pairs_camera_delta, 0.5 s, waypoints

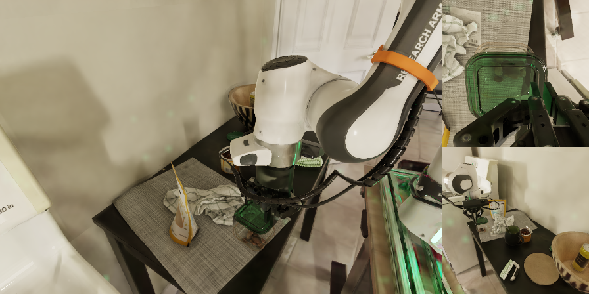R 113 163 548, 4 86 50, 74 31 -60, 12. Camera 542, -4 -84 -54

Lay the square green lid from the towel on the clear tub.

position x=-1 y=+2 z=+0 rotation rx=-0.3 ry=+0.2 rz=-0.1 grip=-12
